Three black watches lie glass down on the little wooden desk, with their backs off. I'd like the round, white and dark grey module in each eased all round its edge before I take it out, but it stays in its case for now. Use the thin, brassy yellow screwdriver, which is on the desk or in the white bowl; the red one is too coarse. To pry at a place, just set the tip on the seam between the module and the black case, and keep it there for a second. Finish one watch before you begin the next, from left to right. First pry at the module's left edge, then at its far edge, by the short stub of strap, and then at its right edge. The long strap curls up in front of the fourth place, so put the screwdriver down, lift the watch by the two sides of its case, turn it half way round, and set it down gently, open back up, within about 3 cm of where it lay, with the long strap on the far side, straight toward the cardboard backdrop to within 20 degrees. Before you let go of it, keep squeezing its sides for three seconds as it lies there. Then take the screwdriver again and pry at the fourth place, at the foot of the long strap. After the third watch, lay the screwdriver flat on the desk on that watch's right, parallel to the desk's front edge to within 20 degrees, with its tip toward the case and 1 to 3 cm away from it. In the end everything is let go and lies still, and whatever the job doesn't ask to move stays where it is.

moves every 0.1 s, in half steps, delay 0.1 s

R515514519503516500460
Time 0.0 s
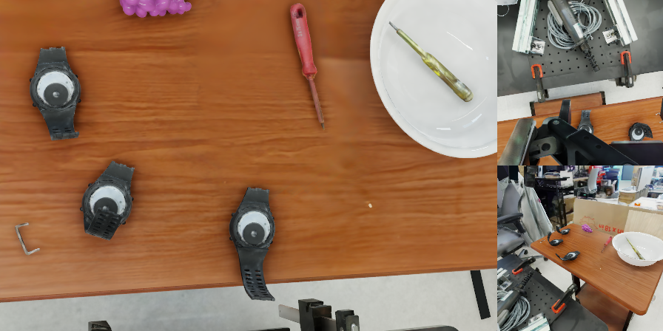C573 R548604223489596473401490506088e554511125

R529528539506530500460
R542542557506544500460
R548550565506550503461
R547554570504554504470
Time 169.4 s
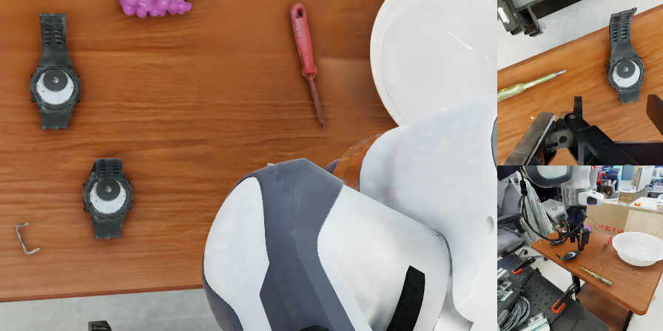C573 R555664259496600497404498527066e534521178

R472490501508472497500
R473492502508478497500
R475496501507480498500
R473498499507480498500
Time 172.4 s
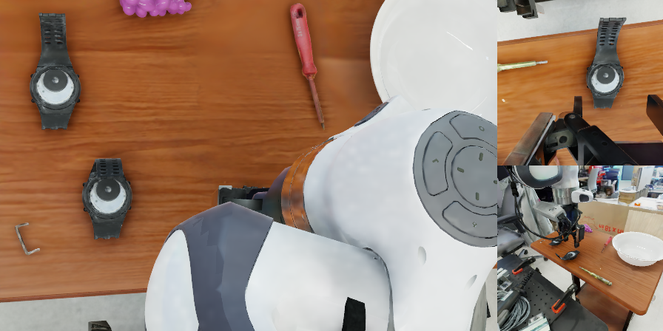C573 R548665259499600500400499505066e534520176

R503546494
R504544496
R504536498
R503532500
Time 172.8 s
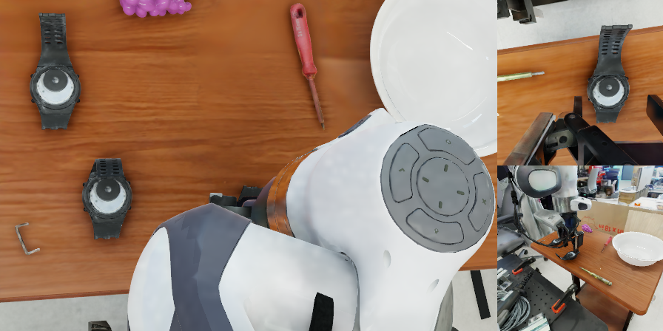C573 R548672258501600499400501507066e531523180

R503528503
R502522504
R502520504
R500520506
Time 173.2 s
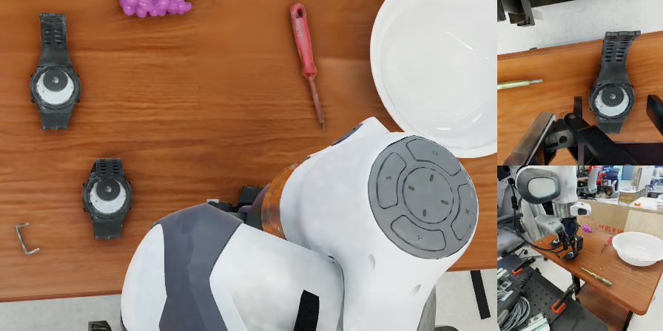C573 R548675257501600499400501507066e530525182

R500520506
R500518506
R502512507
R502508507
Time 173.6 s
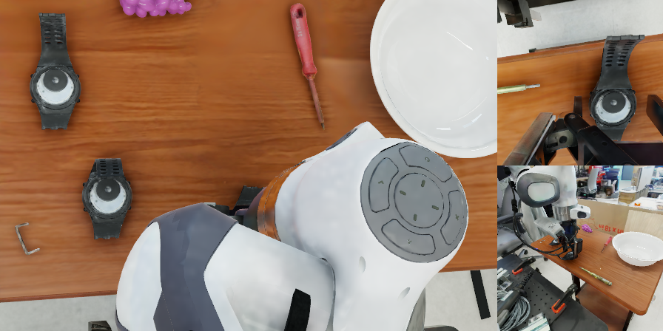C573 R548678256501600499400501507066e529526184

R502504510
R500502508
R500502508
R502502507
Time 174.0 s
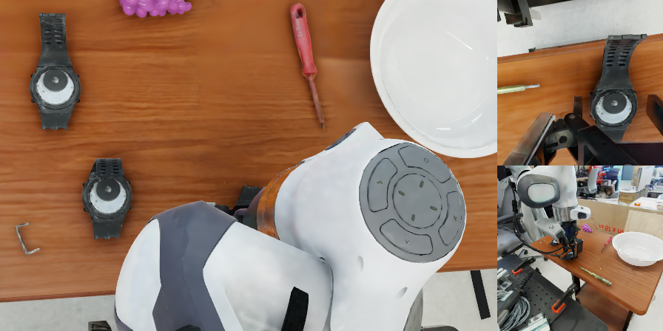C573 R548678257500600499400500506066e529526184

R502502504
hold
hold
hold
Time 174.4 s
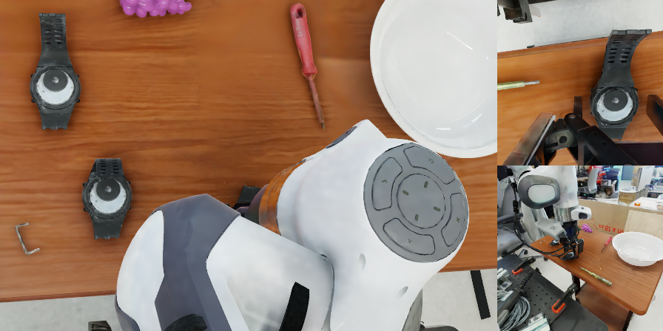C573 R548678257500600500400500505066e529527185

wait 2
R499502499
R499504499
R499504499500500500460
R500504500499500499460
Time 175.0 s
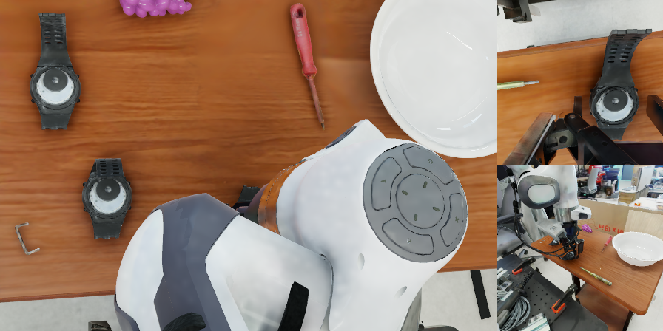C573 R548679257500600500400500505065e528527185

R501502499499500499460
R500502500500500500460
R501502499500500500460
R501502499500500500460
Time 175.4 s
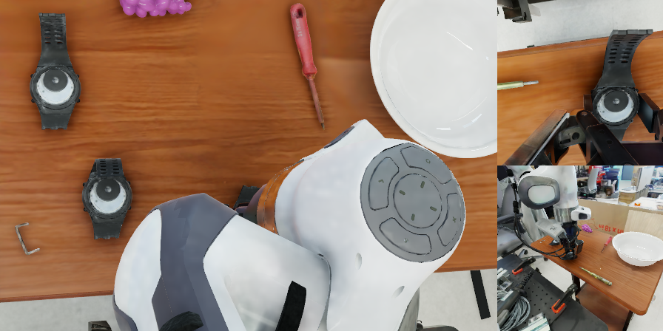C573 R548679257500600500400500505049e528527185

R501502499500500500460
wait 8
R501488499
R501474499
R501462499
R500450497
R494454494499546501490
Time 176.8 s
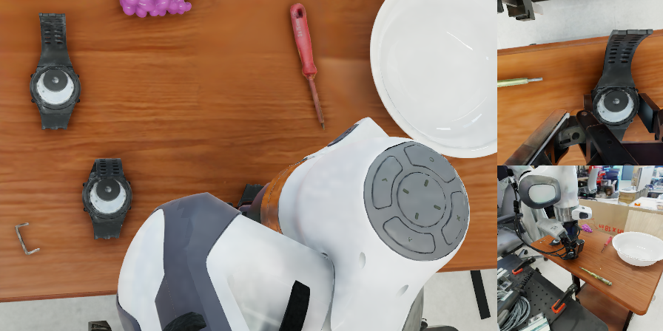C573 R549678258501600501400501504049e528527184

R488462489497590503490
R487474485497624503490
R485482483497638503490
R485488483497646503490
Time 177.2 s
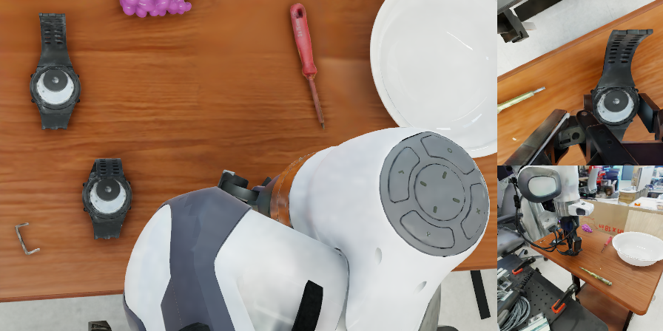C573 R550674259501600501410500544049e527525182

R491494483497648503490e468504484
R495498485496650502490e466508487
R497498486496652502490
R497498486496652502490
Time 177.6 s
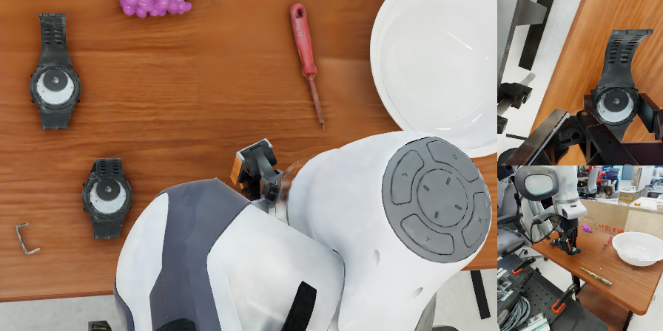C573 R549673259500600502463499593049e522526180

R496496490496652502490
R494496492496652502490
R494496494496652502490
R493496496497652500490
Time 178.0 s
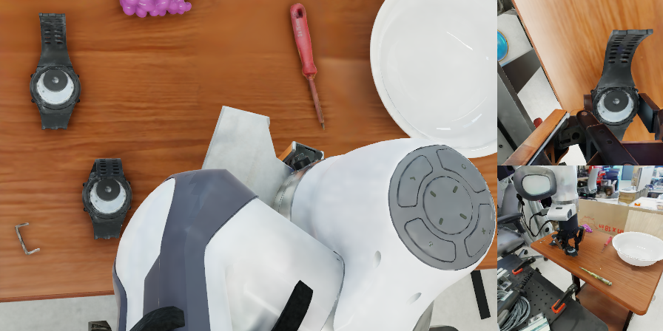C573 R549673258500600501537499593049e517528179

R494496497497652500490
R493496496497652500490e449526487
R494496497496652502490e452526487
R493500496496608502490
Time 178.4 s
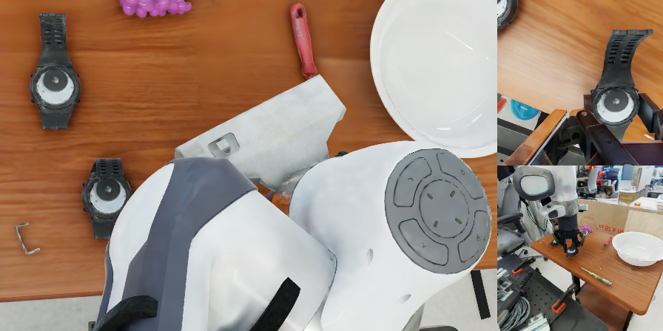C573 R549673258501600502591499542049e510532177

R493504499496564502490
R491510497496532502490
R491512497497518503490
R489508497497512503490
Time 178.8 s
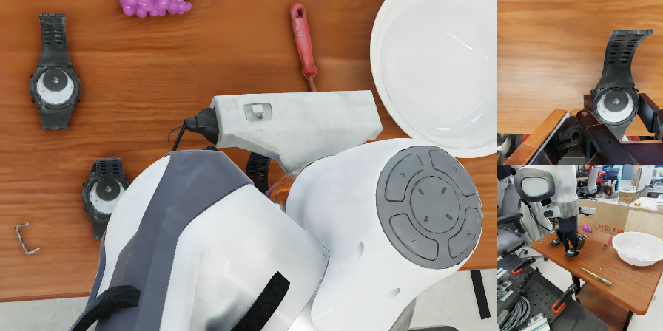C573 R550675258502600501599498510049e506535178

R489512497497510503490
R489512497497508503490
R490512499497508506490
R492506500499506504490
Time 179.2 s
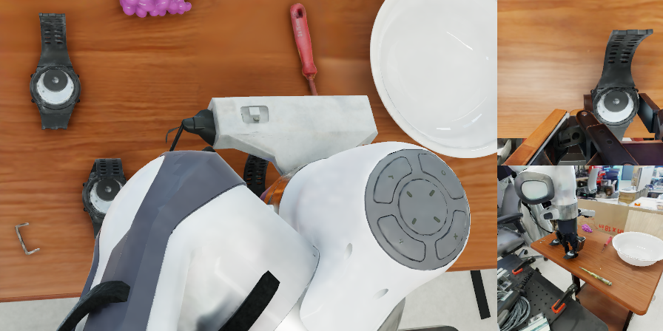C573 R549677257502600501600498508049e505536178

R490502502499506504490
R490498502499506504490
R490496502499504504490
R490496502499504504490
R490496502499504504490
R490496499499504504490
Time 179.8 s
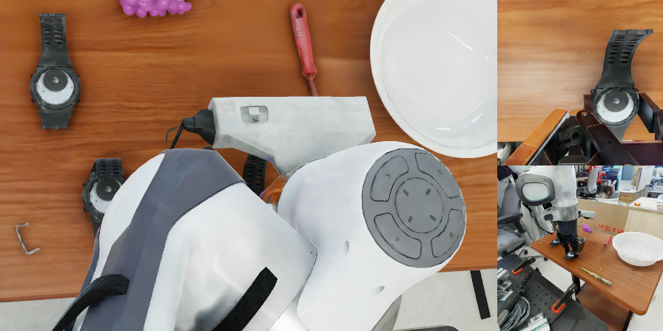C573 R549678257502600501600498508049e504537179

R491498497499504504490
R494498497
R496496499
R497496500
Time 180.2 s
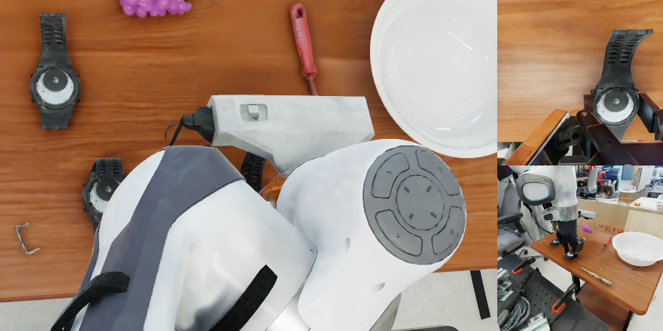C573 R548678257501600500600499506049e504537179

R500496500
hold
hold
hold
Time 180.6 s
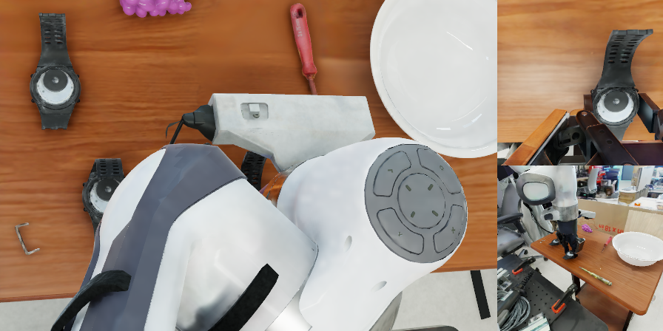C573 R548678257500600500600500506049e505537179

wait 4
R499504499
R500510497
R501512499
R501516499
R500516500
R500516500
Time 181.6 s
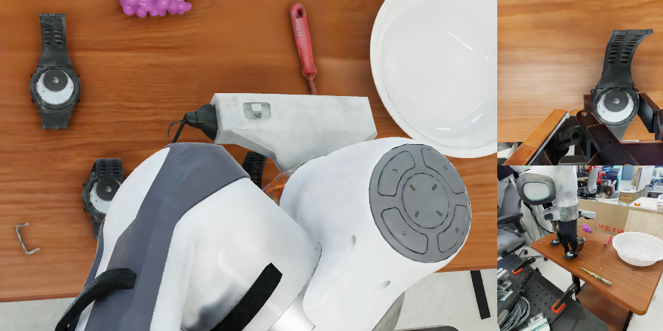C573 R548678257499600500600501505049e505537179

R500514503
R500512503
R502510504
R502510504
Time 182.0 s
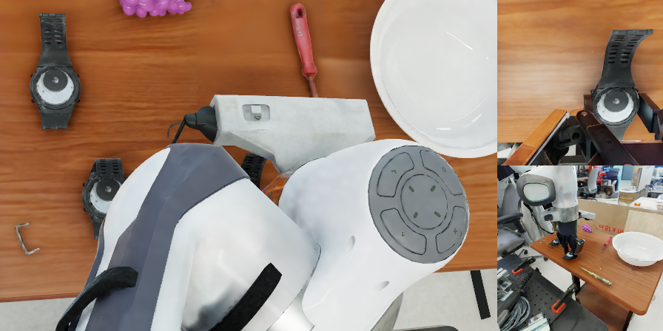C573 R548678257499600500600501505049e505537180

R502510504
R503508506
R506506506
R507506504
R506506503
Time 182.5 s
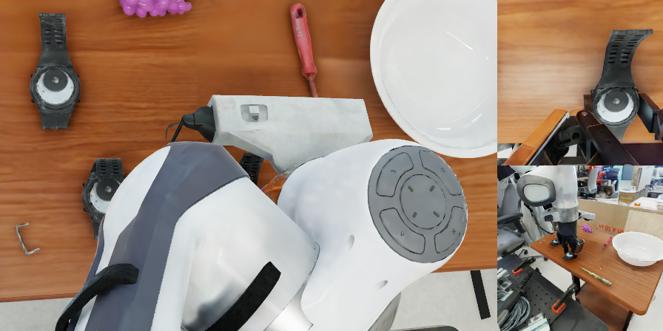C573 R547679257498600500600502505049e505537180

R506506500
R506506500
R504506498
R504506498
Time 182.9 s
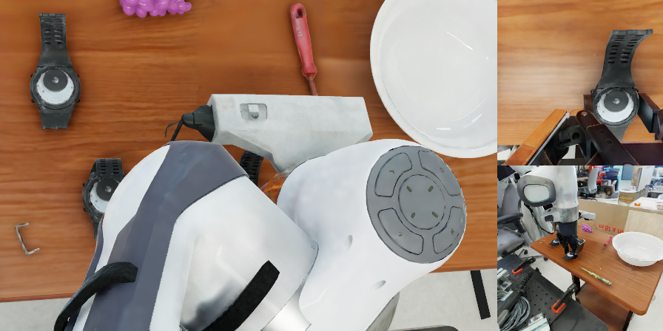C573 R548679258499600500600501506049e505537180

R504506498
R503506497
R504506496
R504506496
R504506496
R504506496
R504506496
R504506496
R504506496
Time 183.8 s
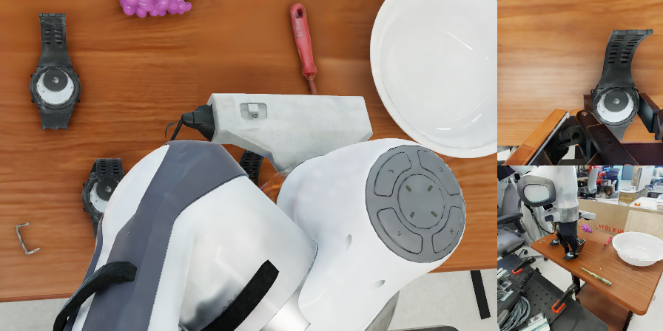C573 R548679258499600501600501506049e505537180

R504506496
R504506496
R504506496
R504506496
